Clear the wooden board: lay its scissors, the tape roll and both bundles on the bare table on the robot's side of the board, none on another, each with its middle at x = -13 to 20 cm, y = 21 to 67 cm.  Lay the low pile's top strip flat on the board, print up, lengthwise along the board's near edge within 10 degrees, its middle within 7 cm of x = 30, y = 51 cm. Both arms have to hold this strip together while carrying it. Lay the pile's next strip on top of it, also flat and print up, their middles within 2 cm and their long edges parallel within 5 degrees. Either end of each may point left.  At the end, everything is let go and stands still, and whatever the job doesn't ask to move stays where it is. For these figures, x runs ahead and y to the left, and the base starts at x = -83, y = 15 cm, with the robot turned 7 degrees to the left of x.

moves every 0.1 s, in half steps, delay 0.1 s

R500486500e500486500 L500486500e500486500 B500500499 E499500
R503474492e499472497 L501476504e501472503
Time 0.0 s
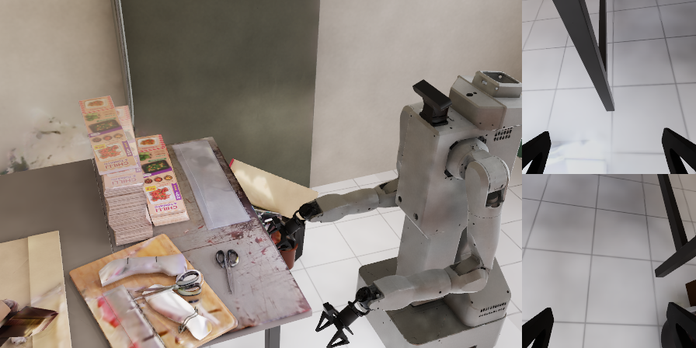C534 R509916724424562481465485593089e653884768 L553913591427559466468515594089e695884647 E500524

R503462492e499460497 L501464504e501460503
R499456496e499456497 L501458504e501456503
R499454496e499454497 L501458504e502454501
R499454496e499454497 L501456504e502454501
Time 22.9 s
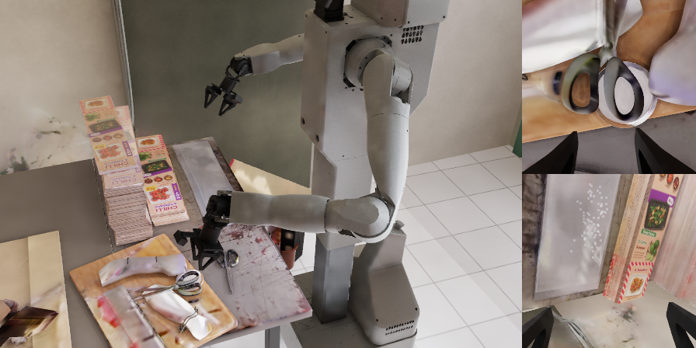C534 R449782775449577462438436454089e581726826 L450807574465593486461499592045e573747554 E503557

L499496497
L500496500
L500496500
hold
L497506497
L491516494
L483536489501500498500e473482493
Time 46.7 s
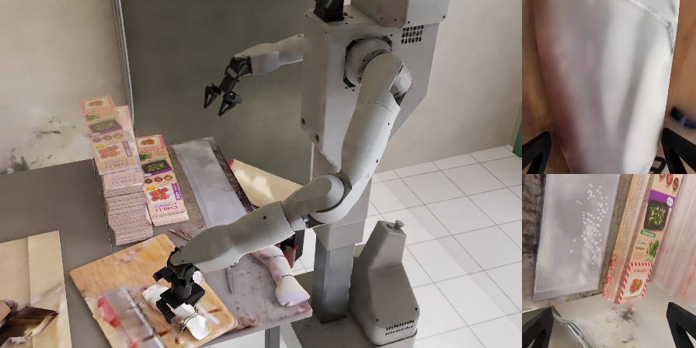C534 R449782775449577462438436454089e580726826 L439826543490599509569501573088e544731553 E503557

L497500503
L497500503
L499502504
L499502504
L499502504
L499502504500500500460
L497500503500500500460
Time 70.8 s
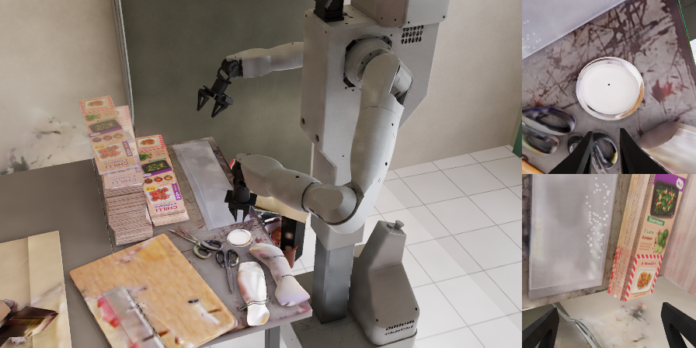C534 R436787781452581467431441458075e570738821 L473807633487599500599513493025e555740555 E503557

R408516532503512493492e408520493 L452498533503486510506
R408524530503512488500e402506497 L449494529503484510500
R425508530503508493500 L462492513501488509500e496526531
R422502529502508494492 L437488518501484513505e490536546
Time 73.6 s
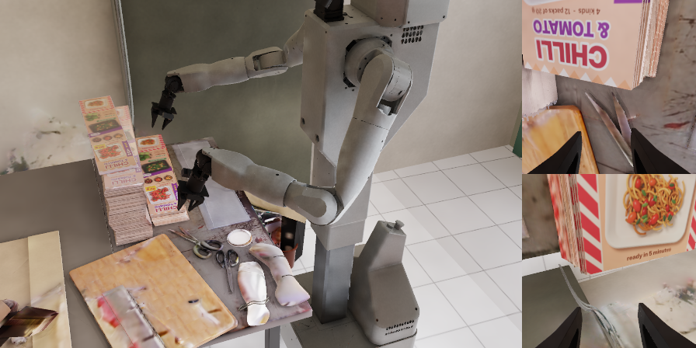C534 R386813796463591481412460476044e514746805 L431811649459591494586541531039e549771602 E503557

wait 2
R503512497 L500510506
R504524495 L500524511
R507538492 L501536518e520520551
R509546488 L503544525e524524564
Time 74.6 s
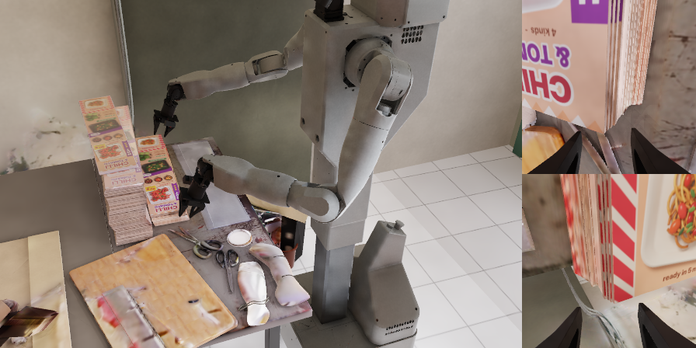C534 R388823795464591482412460476044e514749802 L430823653459591493586541530039e552775613 E503557

R500498494 L501498507
R501498492 L502498512
R506500481 L498498521
R509500471 L492498531e503504553
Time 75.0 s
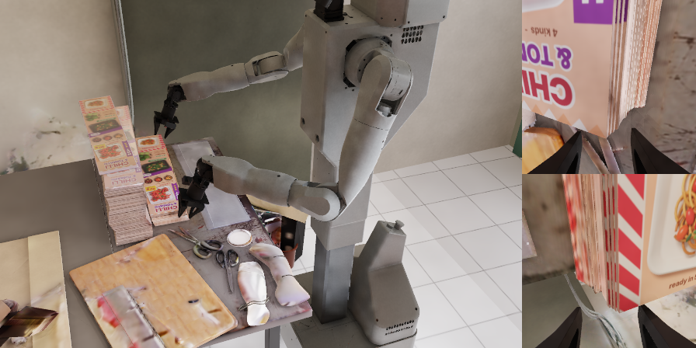C534 R388823794464591482412460476044e514749802 L430822654459591493586541531039e552776617 E503557

R509500478 L494496526e504506549
R508504490 L503498525
R507504494 L509504521
R506504490 L506502511
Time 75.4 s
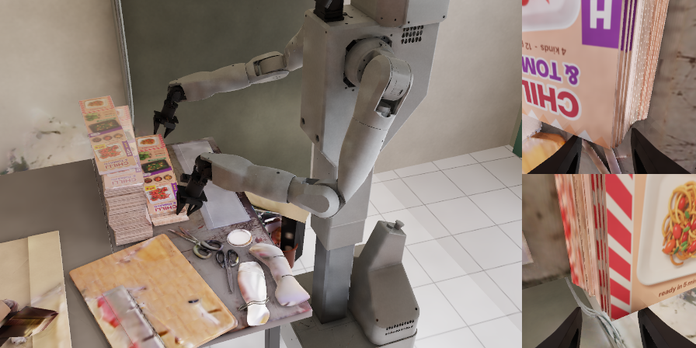C534 R388822793462591483412459476044e515750802 L428821655458590491585543531039e552776622 E503557

R506504490 L507504509
R506504491 L506502507
R506502491 L506502507
R504502491 L506502507
R503502493 L504500506
R503502493 L504500506
R503502493 L504500506
R502502494 L504500506
R502500494 L502498505
R502500494 L502500505
R502500494 L502498505
R502500494 L502498505
R502500494 L502498505
R502500494 L502498505
R502500494 L502498505
R502500494 L502498505
R502500494 L502498505
R503500493 L501500507
R504500491 L501498509
R504488491 L501486509
R504476491 L501474509e506502524
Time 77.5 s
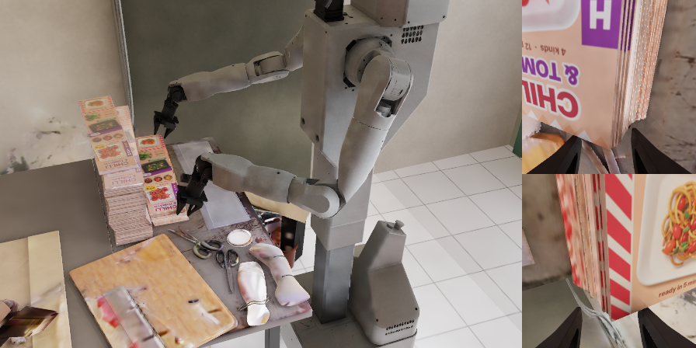C534 R388822793463591484411460477044e515750802 L428821655458590492585542531040e553777622 E503557

R503476493 L501474509e508502529
R497476497 L496476516
R508478507 L507478525502504505500
R519482507 L516478524
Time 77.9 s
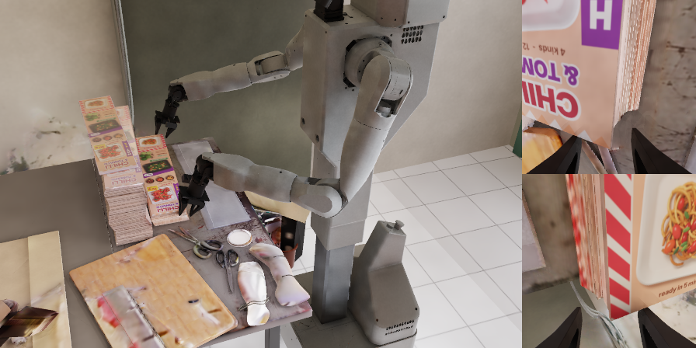C534 R390821793464592484411460476044e517749804 L431821655461591492586540532040e556778625 E503557

R531494508 L525486523e535510527
R536502508 L530494523e539512533
R526504506 L521498523
R515504506 L512500524
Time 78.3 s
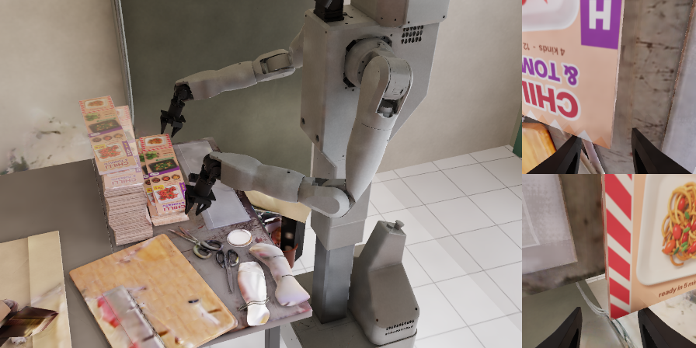C534 R397822795463592483411460477044e522749807 L437821657459591491585542531040e561780627 E503557

R504498500 L504498517
R501496498 L500496515e503498519
R496494516 L506494496e511500511
R488492534 L511492478
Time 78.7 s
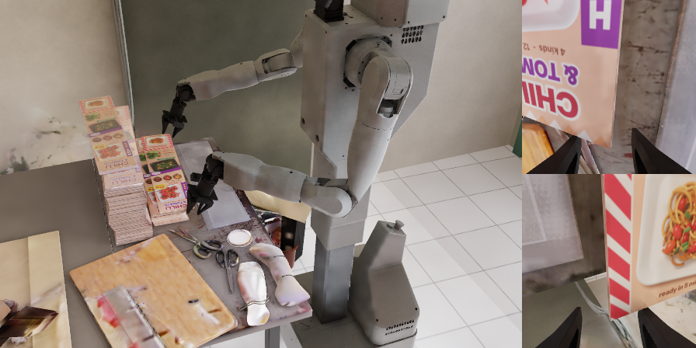C534 R397823795463591482412459476044e523749808 L437822657458590492585542531040e563780628 E503557

R490476535 L512482477
R490456530 L502466475
R491444533507504503500 L490452472494496504500e499496502
R487436532507504505500 L486446471493496506500e497496507
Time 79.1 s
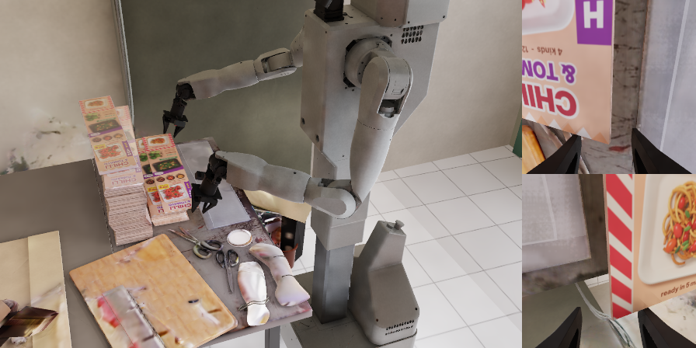C534 R399821795466591479411461475044e523748809 L442820658462592496588537529040e566781628 E503557

R484450535507504505500 L483458478494496509500
R485468533507504505500 L484476481495496507500
R485478526505504504500 L486488477496494505500
R488482525506506502500 L486488475496494505500
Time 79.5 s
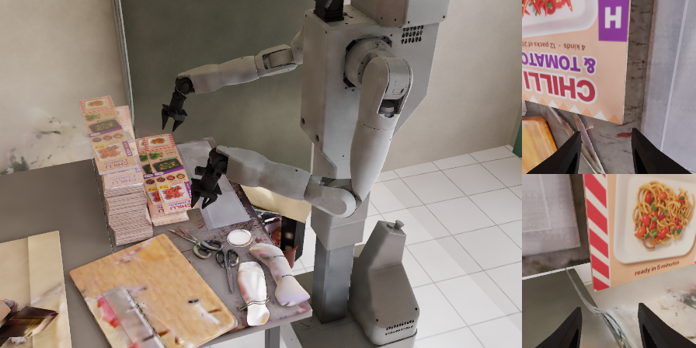C534 R398816796464591479412460474044e524746811 L441815658461592496587539530040e566781629 E503557

R488482525506506502500 L487488478496496505500
R486480525505504504500 L486486477493496506500
R490484520 L488488482496496505500
R494488515 L492492488
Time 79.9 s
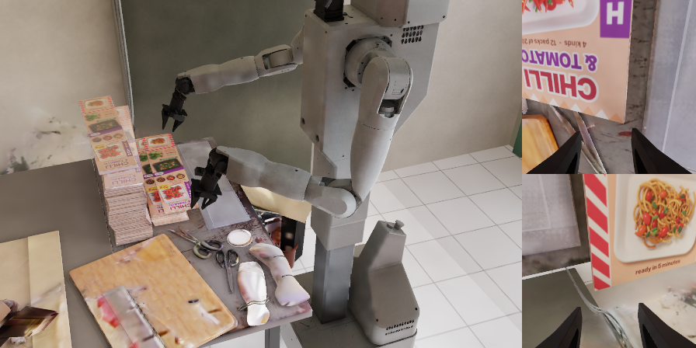C534 R397816796464591480412460474044e524746811 L441815657460591494587540530040e566781629 E503557

R494488510 L496494494
R496494505 L497494497
L499494497
L498496499
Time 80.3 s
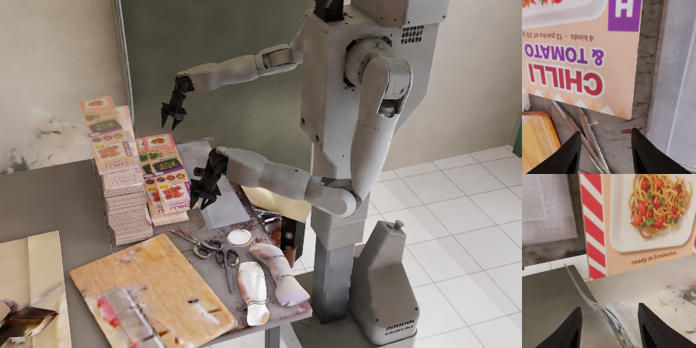C534 R397815798464591481412460474044e524745811 L440815656459591494586541530040e567781629 E503557

hold
L498496499
L498494499
L500496500
R500496500
R500496500
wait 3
R511498489492496503500 L507498509503504508500
R521500480486492507500 L512498518507508516500
R540506471477486510500 L529504531511514520500
R554514461471482512500 L542516536514516523500
R556520456473482515495 L540520540511516526500
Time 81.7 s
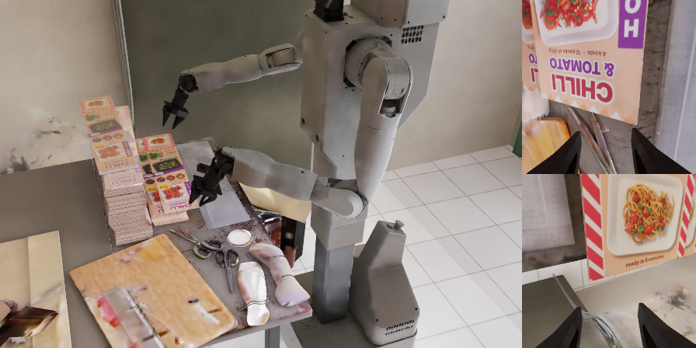C534 R400813794457584466419448474044e530746812 L441813660444583503580554527040e575783630 E503557

R554522457474484516495 L536518540509514527500
R545518453477486521495 L520514541505512530500
R534512453479490526500 L513512544503510531500
R527514455483492527500 L503516546496508531500
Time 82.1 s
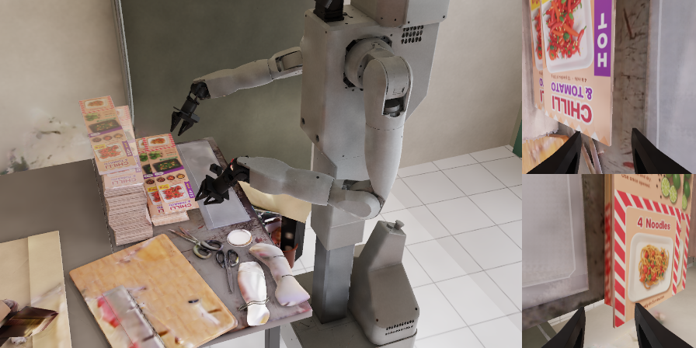C534 R407815786448569449431431477038e540750812 L443814667426566510567571523040e587784632 E503557

R518514471490496515500e525512491 L504516532496506516500e513498494
R513512473490498515500 L498518525497504514500
R496500473491498522500 L477504514496502522495
R487500467488498523500 L467506513495502524495
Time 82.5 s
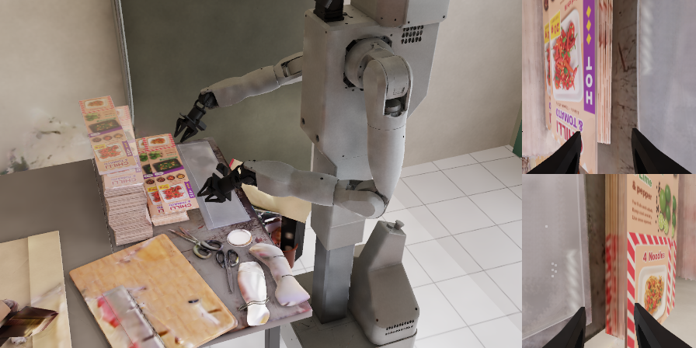C534 R409817779440556443444420481038e544754809 L442817673417555511556581519039e590784633 E503557

R477504465491498516500e484512481 L463506511495504517495
R467504470495498513500e471506486 L455496506494502515500
R465494480497498512491 L456488502495502513494
R463478490497500512491 L462486502497502512494
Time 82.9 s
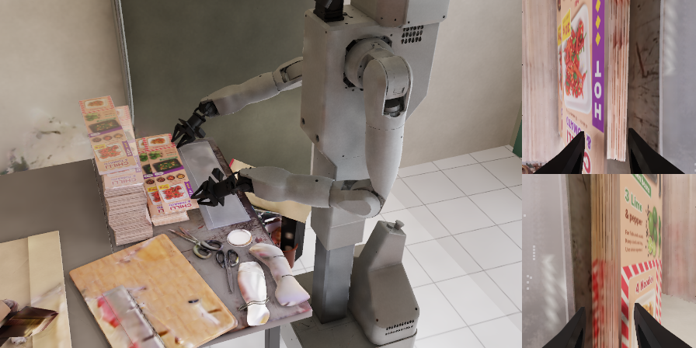C534 R405819772436547439452414484034e543757805 L435818673412546509547587516032e587784634 E503557

R483478493497500507486 L485486505500502506487
R501484498499500502491 L502488505500500500490
R508492501498500499475e503480520 L507490505498500499475
R506494502498500499481e500478522 L505490504500500500481
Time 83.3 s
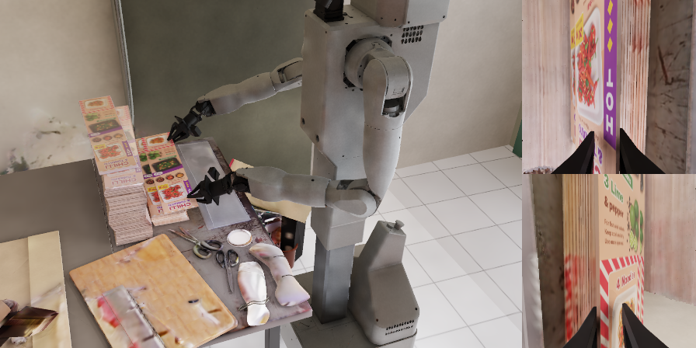C534 R402815772433542439456411488009e541756805 L432815673410543509544589514011e584784634 E503557

R502494505503498497491 L505494504501500498489
R508502501504498495493 L507504505502500494492
R509496499502500494494 L506500502503500493494
R505484498502500494494 L504486501503500493494e494496487
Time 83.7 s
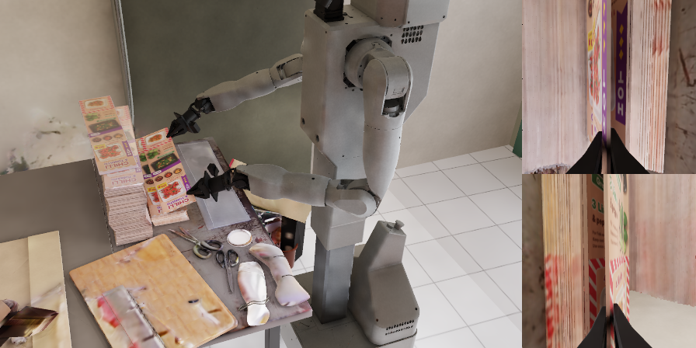C534 R401811772433542438457411486006e540754808 L431811673409540508541590513006e584784634 E503557

R499468497501500496495 L496468500503502493494e488496482
R494458493e495472524 L492458499502502494495
R495460496e496470526 L493460497
R501464496 L496460500
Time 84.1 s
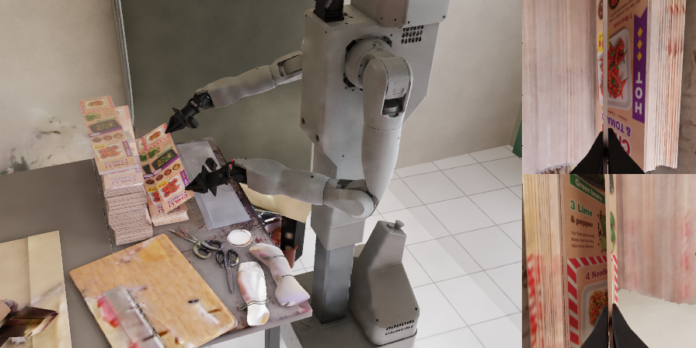C534 R399805772433543439455412486003e540751810 L430804673411544509545588514003e582784632 E503557

R503476499 L497472501
R503490499 L499486502
L500496500
hold
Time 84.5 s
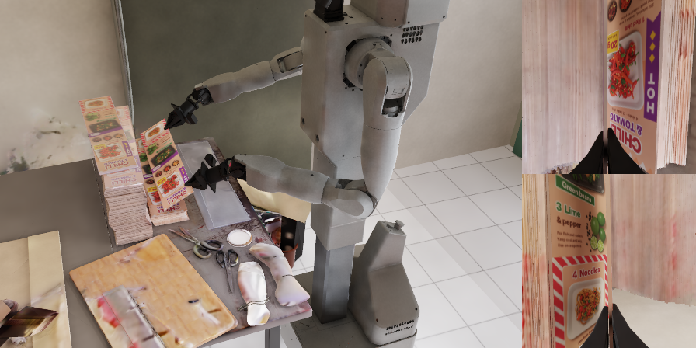C534 R399801772433543439456412485003e540749813 L430802673410543509544588515003e581784631 E503557

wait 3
L500496500
hold
L500496500
L500496500
L500496500
L500496500
R507492492 L506490491
R513486484 L513484484
R531478454 L529474455
R542474428 L539470434
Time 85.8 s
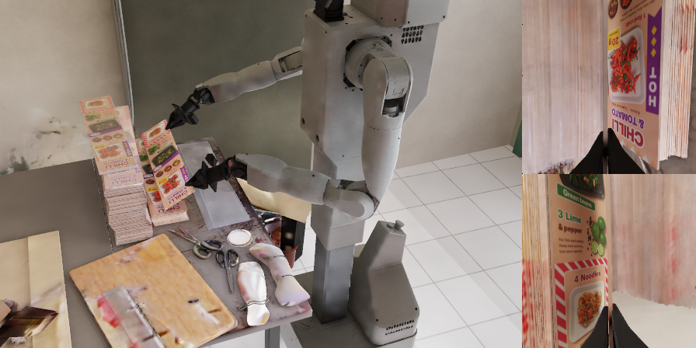C534 R401799768433543439455412486003e543749813 L432799670411544509545588514003e584784627 E503557

R544482395 L547482400
R544500375 L544498380
R542504364 L541504370
R538500362 L539500369
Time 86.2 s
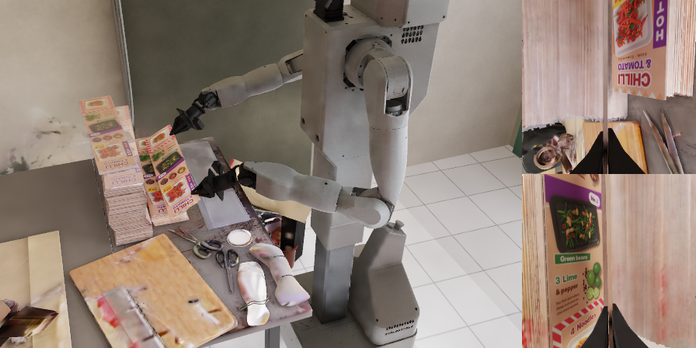C534 R410798746434544440455412486003e548753810 L440797648411544510545588514003e593782615 E503557

R533494364 L538496369e552474413
R530492366e496530462 L538494369e550470412
R535492365e495530459 L541496372
R536494366502496501497 L544494373
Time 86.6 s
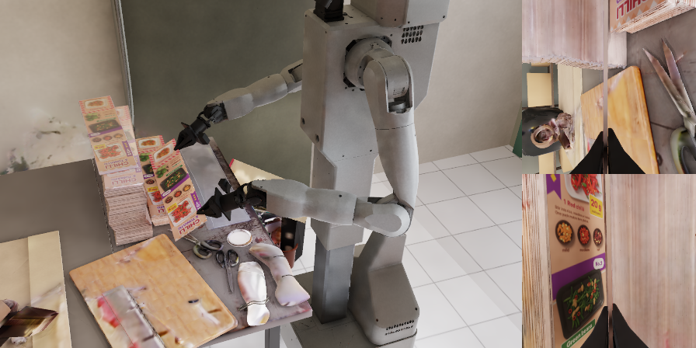C534 R417798719434544439454412486003e549760802 L447797621411544510545588514003e604778599 E503557

R534492372502494501497 L555498380499496502497
R538492369500492500497 L562500383500494500497
R541494372502492501497 L571502388500492500497
R542494373502490501497 L576500390500492500497
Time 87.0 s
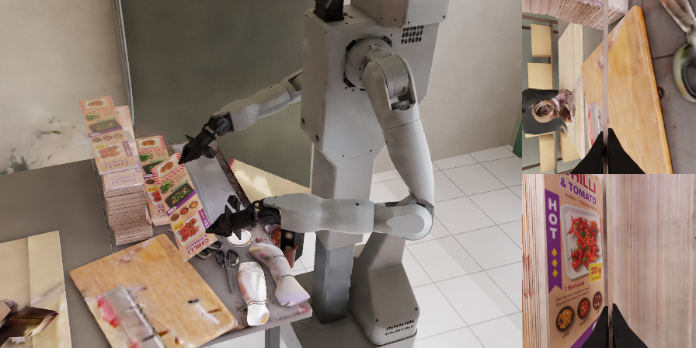C534 R424798694436544437455412485003e547767792 L458797597411544507545588515003e616771588 E503557

R544496373502488501497 L585500396500490500497
R545494376499486502497 L591500401500490500497
R548494375499486502497 L594502406500488500497e588438468
R530494424502490501497 L563504445500492500497e558456478
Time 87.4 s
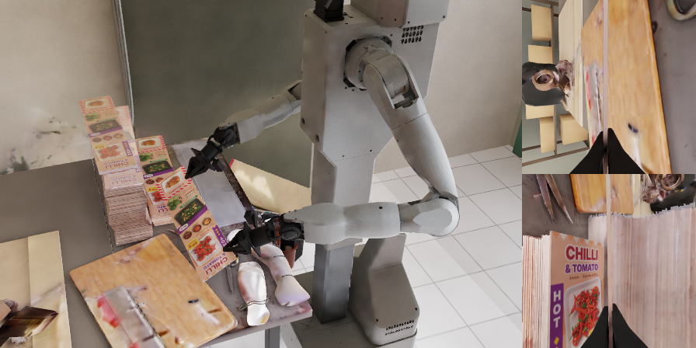C534 R434797670440543432457412482003e545772783 L474796576410544499543588518003e630762582 E503557

R531494422502490501497e483510467 L563504450500494500497
R518494449500492500497 L539494466
R530494421502490501497 L561500449502492501497
R521496448502492501497 L545500464502494501497
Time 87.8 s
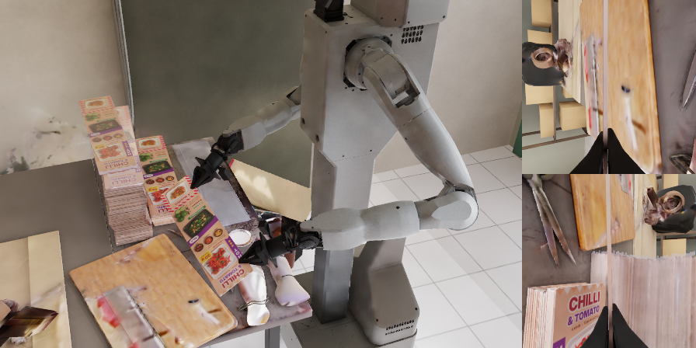C534 R439797658444544430457412479003e543775776 L484797566410544495542588521003e640755579 E503557

R532496420500490500497 L562502447502492501497
R521498448500492500497 L542500465
R529496423500490500497 L558502448500494500497
R533496401499488502497 L568500428500490500497
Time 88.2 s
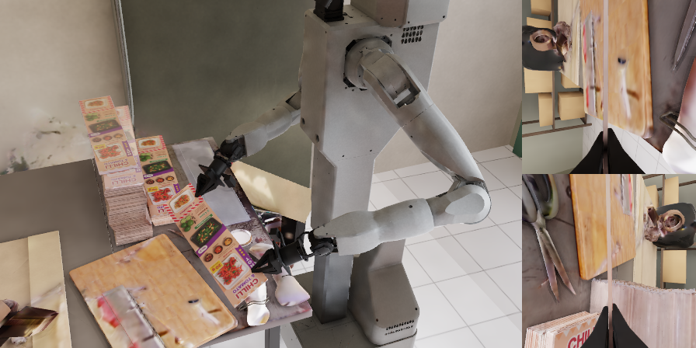C534 R444798646448544427458412477003e541778768 L493797556411544490541588523003e647750579 E503557

R526498388501488503497 L563502420502490501497
R511500392502490501497 L546508423503490499497
R481502413502492501497 L507506434502492501497
R463500420499494502497 L481504441
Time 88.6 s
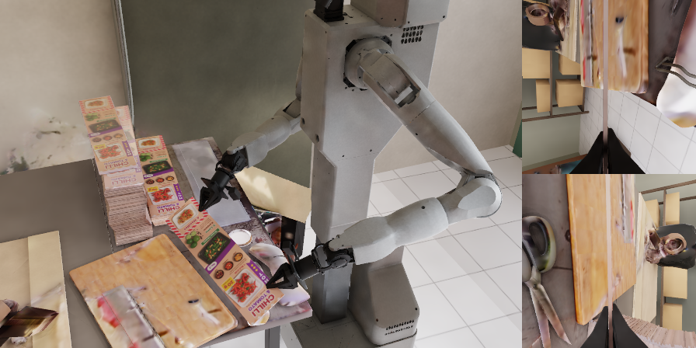C534 R447799626453544424459412474003e537780755 L503798540412545484540588526003e650747578 E503557

R439504437 L448504447
R425502444 L429500452
R446498468e454490464 L444492469
R444496469e452486464 L443490471
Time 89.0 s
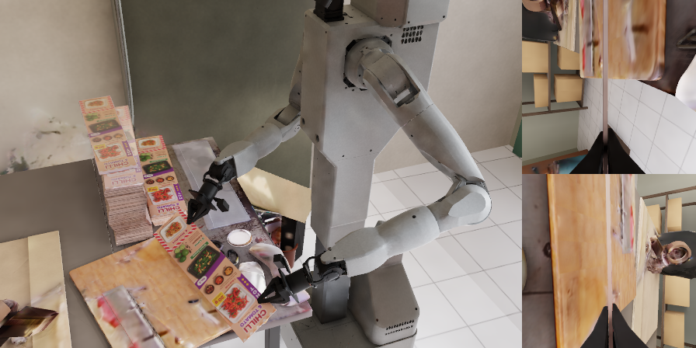C534 R436802616454544423460412474003e529780744 L493801530412545483540588526003e642750574 E503557

R467502480 L462496487
R448510475 L448502479
R463500481 L459496484
R446500468 L445494471
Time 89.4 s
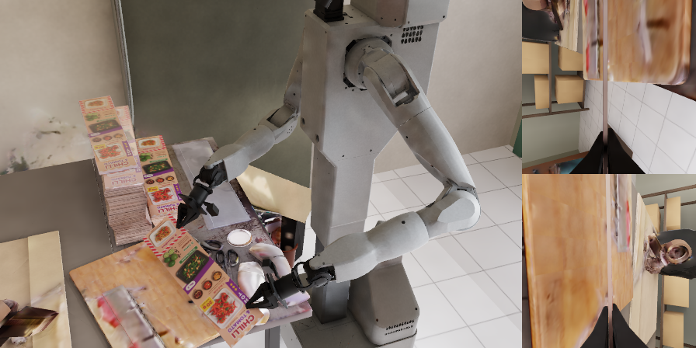C534 R428804612454545423460412473003e522779739 L486803526412545483540588526003e634753571 E503557

R463494479 L458494485
R447504470 L446496474
R463498479 L459496484
R451502472 L445498471
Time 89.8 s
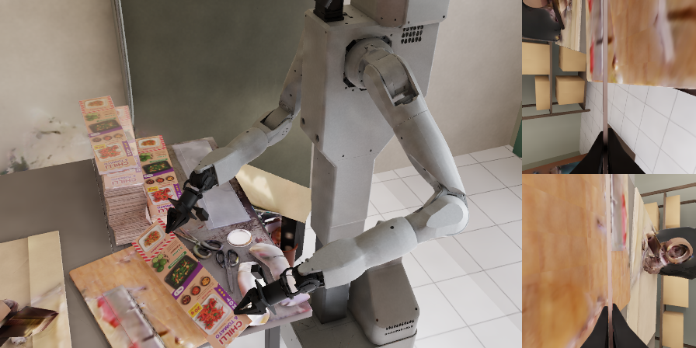C534 R420806607454544423460412474003e516777731 L477804522412545484540588526003e624756569 E503557

R439500465 L434498467
R442504468 L438500466
R457492474 L454492475
R479492487 L476488490
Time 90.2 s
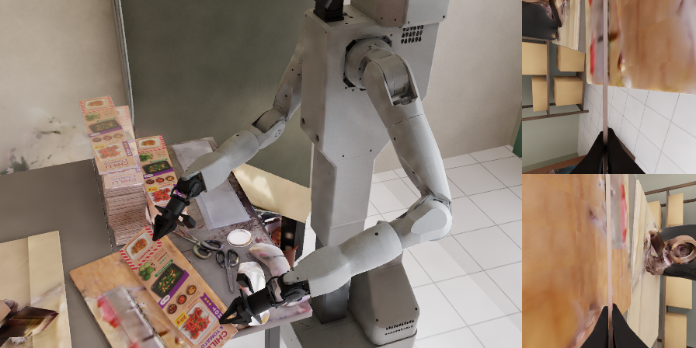C534 R410806602453544423460412474003e510774724 L468805517412545484540588526003e615758567 E503557

R493494495 L491494496
hold
hold
hold
